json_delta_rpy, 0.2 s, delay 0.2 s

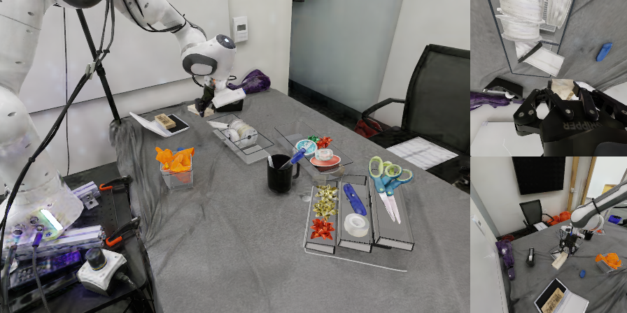R 581 278 118, -12 45 -88, -98 -21 3, 51. Camera 246 -732 618, 33 75 -57, 89 -44 -7

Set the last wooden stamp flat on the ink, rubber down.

{"arm": {"position": {"x": -10.0, "y": 25.2, "z": -3.5}, "rotation": {"roll": 1.0, "pitch": -0.1, "yaw": -0.1}, "grip": 0.13}}
